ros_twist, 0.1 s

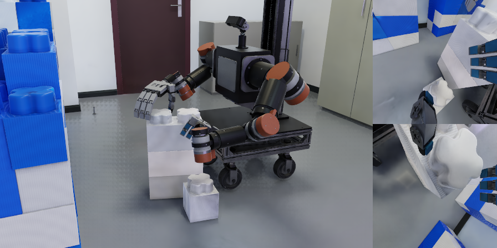R 489 14 483, -5 -5 -100, -98 -20 6, 139, tips -101 -35 149, -163 -199 128, -133 -217 126, -105 -236 124. L 422 350 404, 49 -10 -87, 3 -99 14, 122, tips -103 42 146, -145 186 137, -115 203 136, -83 213 136. Camera 943 1677 1041, -32 -88 -34, -94 34 0

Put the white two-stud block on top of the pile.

right_twist: {linear: {x: 0.004, y: -0.003, z: 0.150}, angular: {x: 0.00, y: 0.00, z: 0.00}}
right_gripper: {position: 0.142}
right_thumb: {thumb_x: 0.000, thumb_y: 0.000, thumb_z: 0.000}
right_index: {index_x: 0.000, index_y: 0.000, index_z: 0.000}
right_middle: {middle_x: 0.000, middle_y: 0.000, middle_z: 0.000}
right_ring: {ring_x: 0.000, ring_y: 0.000, ring_z: 0.000}
left_twist: {linear: {x: 0.000, y: 0.000, z: 0.000}, angular: {x: 0.00, y: 0.00, z: 0.00}}
left_gripper: {position: 0.124}
left_thumb: {thumb_x: 0.000, thumb_y: 0.000, thumb_z: 0.000}
left_index: {index_x: 0.000, index_y: 0.000, index_z: 0.000}
left_middle: {middle_x: 0.000, middle_y: 0.000, middle_z: 0.000}
left_ring: {ring_x: 0.000, ring_y: 0.000, ring_z: 0.000}
